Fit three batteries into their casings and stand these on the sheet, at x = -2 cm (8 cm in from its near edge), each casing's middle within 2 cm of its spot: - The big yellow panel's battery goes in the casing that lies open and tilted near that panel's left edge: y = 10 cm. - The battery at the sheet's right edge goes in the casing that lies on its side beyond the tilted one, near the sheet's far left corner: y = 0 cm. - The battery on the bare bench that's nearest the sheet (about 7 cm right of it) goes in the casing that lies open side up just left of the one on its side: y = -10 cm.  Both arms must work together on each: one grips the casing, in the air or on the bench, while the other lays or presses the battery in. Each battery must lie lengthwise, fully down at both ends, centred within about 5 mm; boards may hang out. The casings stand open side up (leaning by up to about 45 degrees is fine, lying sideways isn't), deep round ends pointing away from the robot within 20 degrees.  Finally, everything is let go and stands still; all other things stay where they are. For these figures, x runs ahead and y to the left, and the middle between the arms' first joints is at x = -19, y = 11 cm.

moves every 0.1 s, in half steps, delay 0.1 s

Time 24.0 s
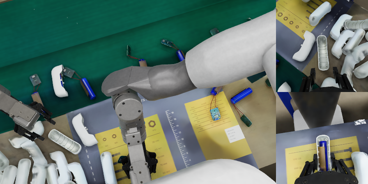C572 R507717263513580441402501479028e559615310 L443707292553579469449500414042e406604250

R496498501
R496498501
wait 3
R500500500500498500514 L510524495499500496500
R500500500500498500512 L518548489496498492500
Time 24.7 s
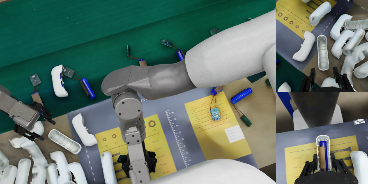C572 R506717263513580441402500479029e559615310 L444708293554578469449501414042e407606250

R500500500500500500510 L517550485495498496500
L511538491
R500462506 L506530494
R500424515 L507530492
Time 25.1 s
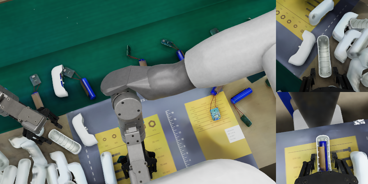C572 R506715263514579441402501478039e561613311 L446717291556577468450500413042e409611252

R504424526501516503500 L504520493500500500460
R513442533502530501500 L502508494500502500460
R530468539498548499500e594460507 L499502497500502500472
R535486542497560501500e615472494 L499502497500500500473
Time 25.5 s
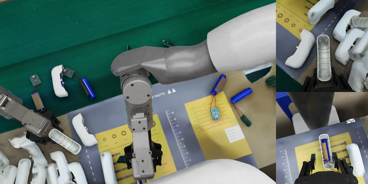C572 R508702268500579439400499499039e574605312 L447719290556577468450501414029e409612252

R548498547498566499500 L498468499498500499473
R545496543496568499500 L496436501
R547496544496566501500 L520438517502490501490
R545498543497566501500 L547454523502482501490
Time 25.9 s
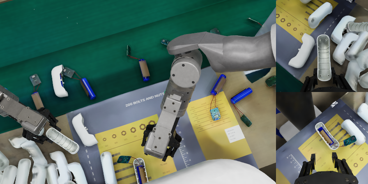C572 R516702279471578445411499546039e598601307 L448711291556577469453499412029e407608251

R546498542496568501500 L582476526501474498490
R546496540496566501500e606500424 L599492531501468498490
R548498540497566501500e597502417 L609500528501466498490
R544496541497568503500 L610500530501466498490
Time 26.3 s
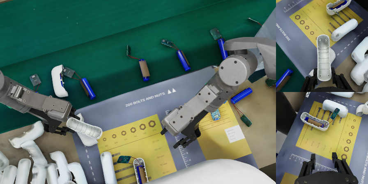C572 R525701289447577464444499583039e619600293 L466709298562577484475500403029e406605250

R544498539497568503500 L612500529501468498490e507524504
R544500539497566503500 L613500527501468498490e511532506
R547502531497566503500 L610504524499470497490
R548502528497566501500 L602508522499472497490
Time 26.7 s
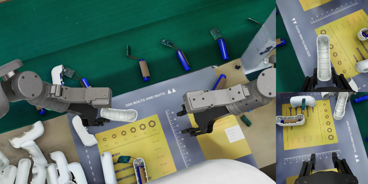C572 R533700299433574495490498600039e632598278 L488709305564577500500500400029e409609252

R548504519497566501507 L570530511499484497490
R548506515497566503507 L542550501499494497490
R548508509497564503500 L515548500
R546510506499564504500 L507534498
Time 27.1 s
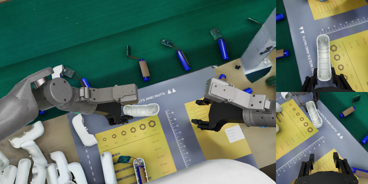C572 R543700305437573528539499592045e637595267 L498717307564576505508500400029e413615255

R545510504499566504500 L500518500
R548510500497564501500 L501506498e499512496
R546510502497564501500
R541510502499564504500
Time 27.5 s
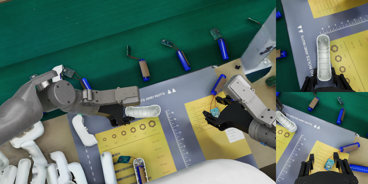C572 R554701309457571556579499562045e637597268 L498718307565576506508500400029e414617256

R538510499499562502500
R540512500499562502500
R537510501501562503500e471562539
R537510503501562503500e470568528
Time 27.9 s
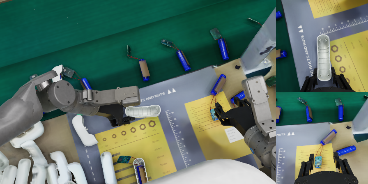C572 R562702312483569571597499524045e632603277 L498718307565576506508500400029e414618255

R535516503499562502500
R532518510496554505500
R511512506498530506500
R504502499503514497500e537572369
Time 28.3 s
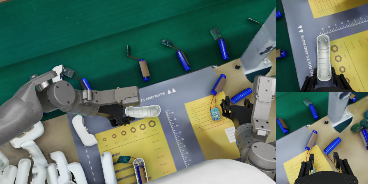C572 R569704315510569572598503483045e627618277 L498718307565576506508500400029e414618255

R516512497500530492500e505660225
R541522504499556491500e427710139
R589532509495582488500e353716112
R656548511491608481500e290692122
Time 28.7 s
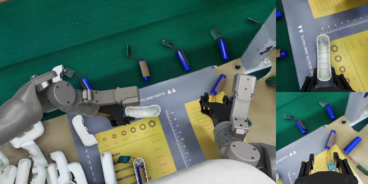C572 R552702317503567574598511486045e624634260 L498718307565576506508500400029e414618255

R705564495483610474500e287634177
R710578465474596475500e305576259
R648570444476562484500e377526363
R549534465489522496500
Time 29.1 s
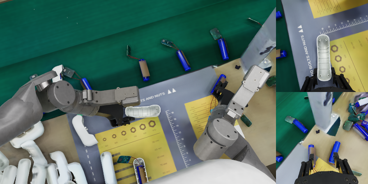C572 R574710318545568558579500438045e597657220 L498718307565576506508500400029e414618255

R503502497
hold
hold
hold
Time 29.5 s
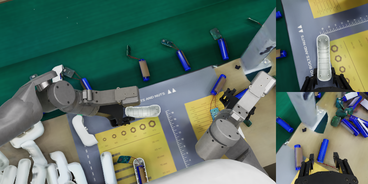C572 R575710317546568557578500438045e593658216 L498718307565576506508500400029e414618255

R508520513
R517540526500498500500
R518540522e473506492
R513530512e462506482
R504526499
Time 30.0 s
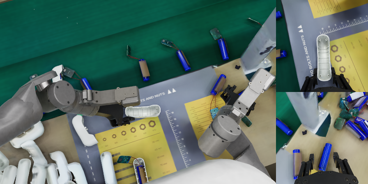C572 R577717322545568558579501439045e591659217 L498718307565576506508500400029e414618255

R505520497
R502510501500500500460
R502502501500500500460e492500493
R501498503500500500467e492500493
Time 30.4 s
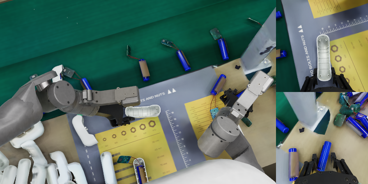C572 R577719322545568558579500438027e589659216 L498718307565576506508500400029e414618255

R501500498500500500481
R500500500500500500481
R500500500500500500481
R497470495
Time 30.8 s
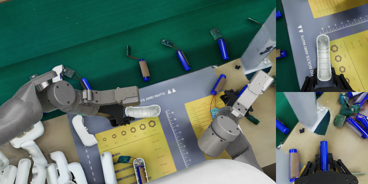C572 R578719322545568558579500438020e588659215 L498718307565576506508500400029e414618255

R494442492
R490434493501494503490
R486442491501488503490e494486467
R486458491500474500490e514476461
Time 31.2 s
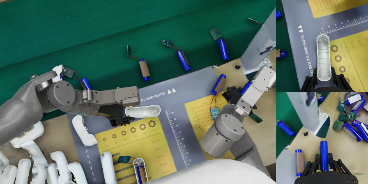C572 R576709321543568559581500441020e590657212 L498718307565576506508500400029e414618255

R484472491498466499490
R487482489499454497490
R483490493500446500490
R487494489499446497490e597432491
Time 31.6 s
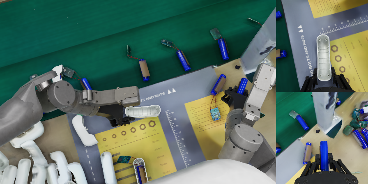C572 R571703320524568569594501466020e600650207 L498718307565576506508500400029e414618255

R488494490499446496490e591430503
R486494491499444497490
R488494492499444497490
R484494491501446496490
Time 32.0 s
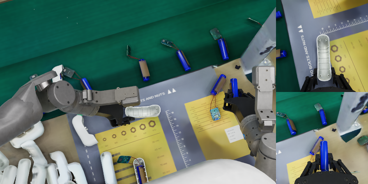C572 R566702319494568573600502507020e619636210 L498718307565576506508500400029e414618255

R482496490501446496490
R474502490499444496490
R469504492501444496490
R461506492501446498490
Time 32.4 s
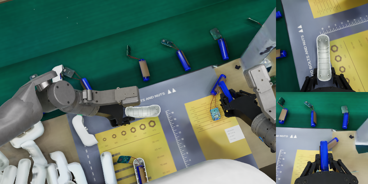C572 R558701316462568563586501551020e633621222 L498718307565576506508500400029e414618255

R457508491501446498490
R452506493501444498490
R450506493501444498490
R449506495503446499490e504500581
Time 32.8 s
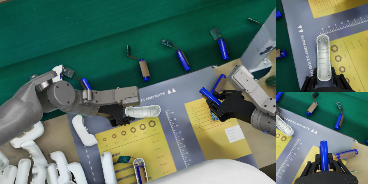C572 R548702313440568542559501581020e638616237 L498718307565576506508500400029e414618255

R449508495503446499490e495512576
R446506498503446499490
R446502500503444499490
R447500502504446501490
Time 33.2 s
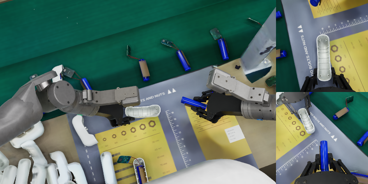C572 R537704309429569514521501598020e636620252 L498718307565576506508500400029e414618255

R446500506503450503490
R458498506501466503490
R470496509504480501490
R488498505502490501490
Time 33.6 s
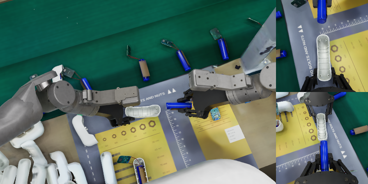C572 R529705309427569495494500600020e631628259 L498718307565576506508500400029e414618255

R495498503
hold
hold
hold
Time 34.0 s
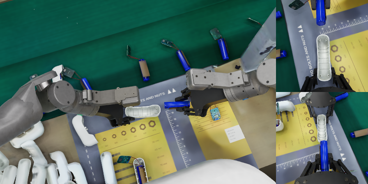C572 R529705310427568495492500600020e629630261 L498718307565576506508500400029e414618255

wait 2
R469502499
R439504495
R422502494500502500490
R454500498
R454502498
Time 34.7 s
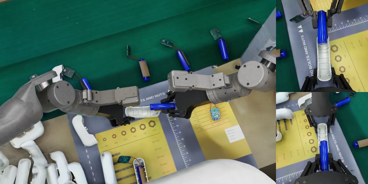C572 R518706308427569495493501600020e624637262 L498718307565576506508500400029e414618255

R444508499502502501490
R443504495
R467514498
R482524503
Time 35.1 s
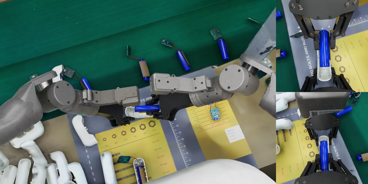C572 R509707308427568495494500600020e619642263 L498718307565576506508500400029e414618255

R491524501
R496520501
R499512502500502500514
R499504502500502500506
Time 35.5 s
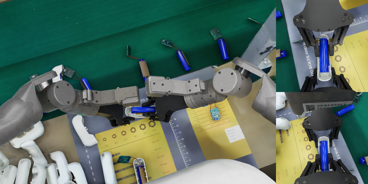C572 R507711308427568496494500600020e617645263 L498718307565576506508500400029e414618255

hold
hold
hold
hold
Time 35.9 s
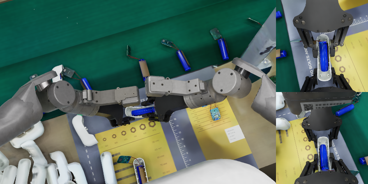C572 R507711308427568496495500600026e617645263 L498718307565576506508500400029e414618255

hold
R500496500
R496490501
R496492501500500500474
R499496502500500500474
R499498502500500500486
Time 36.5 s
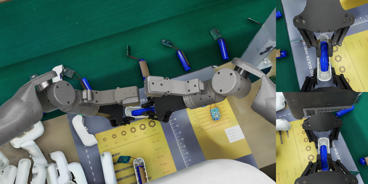C572 R506711308427568496495500600000e617645263 L498718307565576506508500400029e414618255

hold
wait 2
R500506500
R500512500
R501516498
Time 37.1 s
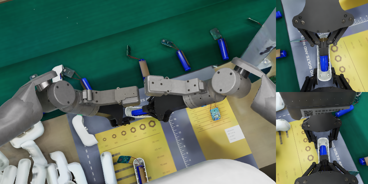C572 R506711308427568496495501600000e616645263 L498718307565576506508500400029e414618255

R501518496
R503514499
R503516499
R501516498
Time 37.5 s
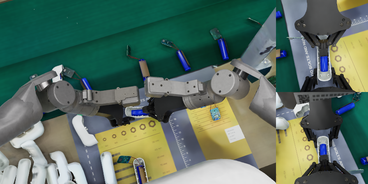C572 R506714308427568496495501600000e616646263 L498718307565576506508500400029e414618255

R501512496
R501508498
R501506498
R503506497
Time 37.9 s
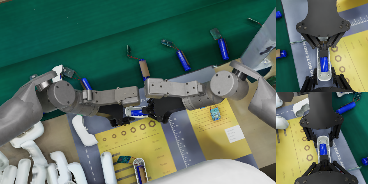C572 R506715308426568496495500600000e615646263 L498719307565576506508500400029e414618255

R503506497
R503506499
R503504499
R503504499
R503504499
R503482499 L500500500499500502515
R503460499 L500500500499500502515
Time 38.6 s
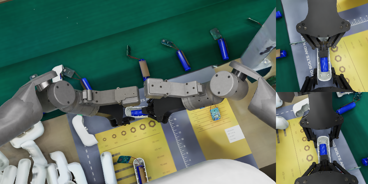C572 R506715308427568496495500600000e615646263 L498719307564576506508500400029e414617255

R497458501502500501500 L471476497500500500512
R496470505503500499500 L448446500
R497488503500500492540 L422438503502502501500
R494496505502498488540 L418438501
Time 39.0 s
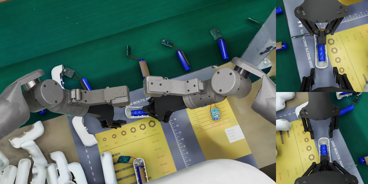C572 R507710308430571497496500600008e616645264 L488712305564577504507499400042e409613251

R491500501502498488533 L434458502503514503460
R490502499501500490514 L453478504503526505460
R490508499500498492500 L468490507502532507472e513496519
R490516499 L472494510504534508491e518500522
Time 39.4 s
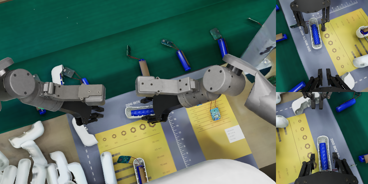C572 R506712308437577496495500600041e614646266 L476707304560579493490499400000e406607250

R493526502501500498500 L478494510505534506500
R494532500 L477498507504536508500
R494518500499500502460 L475498507504536508500
R496502501499500502460 L475496507504536508500
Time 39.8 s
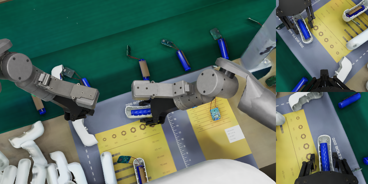C572 R505718308438578496495500600029e612647267 L471707304553582479464500407000e410607255

R497496501500500500471 L475496507506536508500
R497496501500500500472 L477498507506536508500
R501468503501500503472 L477498507506536506500
R504442501 L477498507506536506500
